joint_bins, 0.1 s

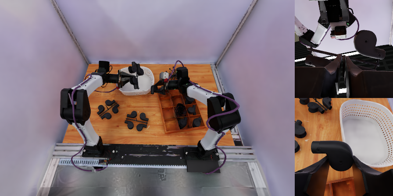R joints 19 103 64 7 -62 -43, 373 -31 161, 9 96 -25, 97 -3 24, 40. L joints -4 107 76 -21 79 -111, 381 106 257, 6 -99 -15, 96 1 29, 4. Camera -110 -2 853, 51 3 -86, 2 -100 -2

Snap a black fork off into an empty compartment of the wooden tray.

125 130 136 112 132 121 0 128 128 129 126 128 129 0
